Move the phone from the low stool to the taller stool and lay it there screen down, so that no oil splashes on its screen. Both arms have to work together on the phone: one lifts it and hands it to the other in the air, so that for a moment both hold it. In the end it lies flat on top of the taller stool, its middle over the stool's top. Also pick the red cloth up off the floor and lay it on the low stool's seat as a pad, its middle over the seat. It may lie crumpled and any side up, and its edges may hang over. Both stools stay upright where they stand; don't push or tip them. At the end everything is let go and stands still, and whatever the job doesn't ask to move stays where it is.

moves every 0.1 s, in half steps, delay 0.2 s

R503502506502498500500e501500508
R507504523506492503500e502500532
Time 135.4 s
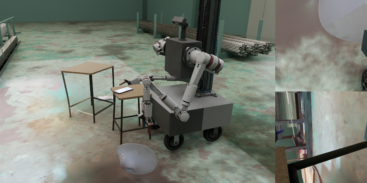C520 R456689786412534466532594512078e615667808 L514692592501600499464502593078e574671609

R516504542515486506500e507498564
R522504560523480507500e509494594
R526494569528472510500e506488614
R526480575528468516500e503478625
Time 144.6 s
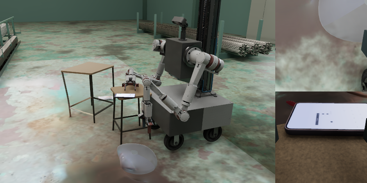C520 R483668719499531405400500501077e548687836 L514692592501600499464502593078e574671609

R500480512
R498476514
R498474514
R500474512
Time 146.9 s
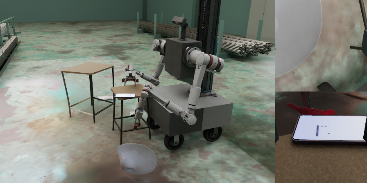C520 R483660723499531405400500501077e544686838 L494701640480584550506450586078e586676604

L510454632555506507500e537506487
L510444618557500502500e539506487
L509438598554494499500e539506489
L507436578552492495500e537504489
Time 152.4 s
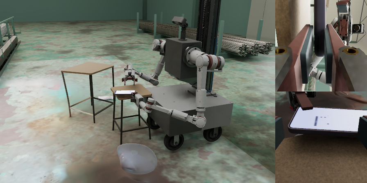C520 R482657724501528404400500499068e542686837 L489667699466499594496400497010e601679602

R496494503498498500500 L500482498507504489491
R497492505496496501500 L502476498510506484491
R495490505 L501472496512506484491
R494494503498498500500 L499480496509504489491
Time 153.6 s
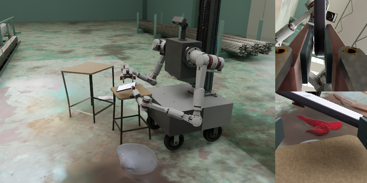C520 R479652726508521403400501492068e537685836 L490653698476488596463409479010e593676599

R495490505494496499500 L499474494515508478491
R494490503 L497480494512508482491
R494492503496496501500 L495476497512506482491
R493492505496494501500 L497474496515508478491
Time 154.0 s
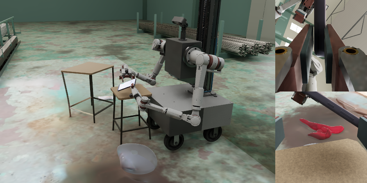C520 R478651727511518402401501489068e535685836 L490648697479481596448419473010e591675598

R493492505496496499500 L499480496512508482491
R494492503 L497482496512506482491
R494494503496496501500 L497482496513506480491
R495492505496496501500 L497484496512508482491
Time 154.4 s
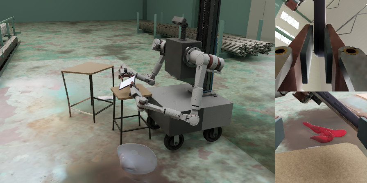C520 R477649728514515402401501486068e533685835 L489643696481475595435430469010e589674598

R495492505496496499500 L497484496512508482491
R495494505 L497484496514506482491
R494496503496498501500 L497488496512506482491
R496496503 L498492498509504489491
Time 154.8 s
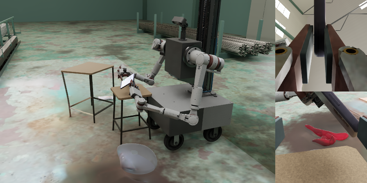C520 R476647729517512402401501483068e531684834 L489639695482468593425444466010e588674599

R496496503498498498500 L498492498509504489491
R496496503498496498500 L498492498510506484491
R496496503496496501500 L498492498510506484491
R496496503 L498492498508506487491
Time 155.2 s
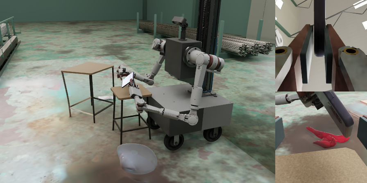C520 R475647730518510402402501482068e530684834 L488637694481464591418454465010e587674600

R496496503498498498500 L498492498510506486491
R496496503 L498494498510506484491
R494496503498498500500 L498496498508504487491
R496498503496496501500 L498496498509504489491
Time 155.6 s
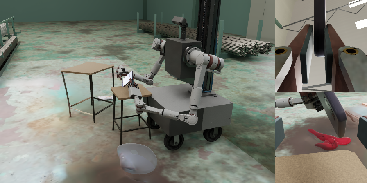C520 R474646730520508402402501480068e528684833 L487635693481459589413466466010e587674600

R496498503 L500496498507504491491
R496498503 L500496498507504489491
R498498502498498500500 L498498498508504487491
R496498503 L498498498509504489491
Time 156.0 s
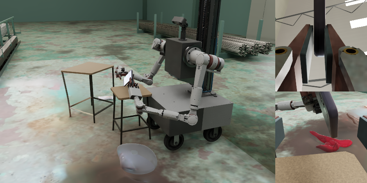C520 R473645731522506403402501478068e527684832 L487634693480455587409475467010e587675601

R496498503498498498500 L498498498509506489491
R496498503496498499500 L498498500507506489491
R496498503 L498500500506504487491
R496498503498496500500 L500500498508504487491
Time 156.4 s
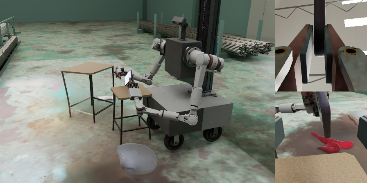C520 R473645731523505403403501477068e526683832 L487634692479452585406485469010e588675602

R496498503 L500500498510504486491
R496498501496498501500 L498502500510504486491
R498500502 L498502500507504489491
L498500500503502494491
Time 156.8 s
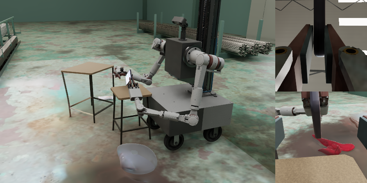C520 R472644732525503403403501475068e525683831 L486633692477449583404496471010e589676603

hold
hold
hold
hold
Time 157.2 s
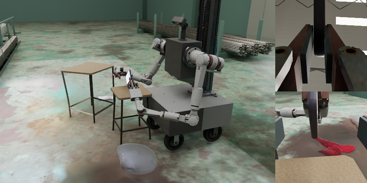C520 R472644732526502403403500474068e525683831 L486633692476448582404500472010e589677603

R503496494500500500471
R508490485500498500471
R510490484500498500480
R508492487
R509492489
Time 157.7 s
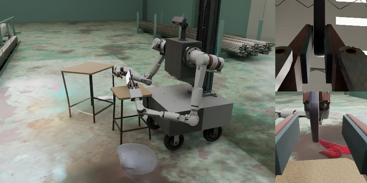C520 R473643731526501404404500474040e525683830 L486633692476448582404501472010e589677603

R509492489
R507494489
R505496491
R505496493
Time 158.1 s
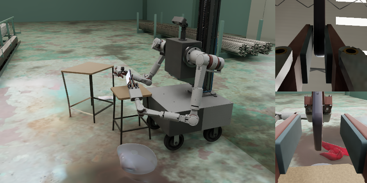C520 R474641728527501404404500473038e525684829 L486634692476448582404501472010e589677603

R505494493
R503496494
R503498494500500498491
R503500494500500498491
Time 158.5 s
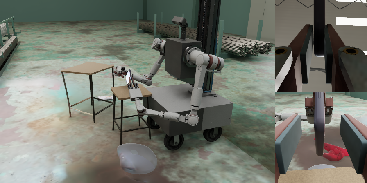C520 R475640727527501404404500473038e525684828 L486633692476447582404501472010e589677603

R503500494500500500494
R503500494
R503500494
R503500494
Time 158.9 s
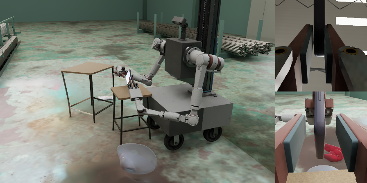C520 R476640726526501404404500474030e525684827 L486633692476447582404501472010e589677603

R503500494
R503500494
R503500494
R503500494
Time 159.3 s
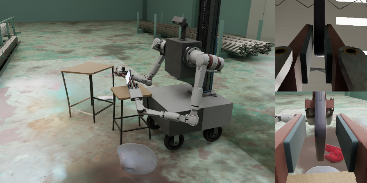C520 R476640724526501404404500474030e525684826 L486633692476447582404501472010e589677603

R503500494
R501500496500500500470
R500500500500500500469
R500500500500500500481
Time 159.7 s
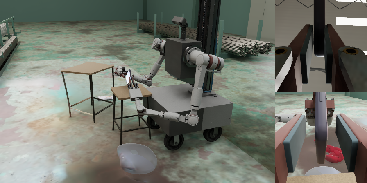C520 R477640723526501404404500474024e525684826 L486633692476447582404501472010e589677603

R500500500500500500490
R500500500500500500490
R500500500500500502490
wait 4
L500500500500502500540
L500500500500502500540
L500500500500500500534
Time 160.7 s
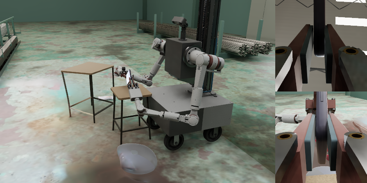C520 R477640723527501404404500473010e525684826 L486633692476447582404501472013e589677603

L500502500500500500514
hold
hold
hold
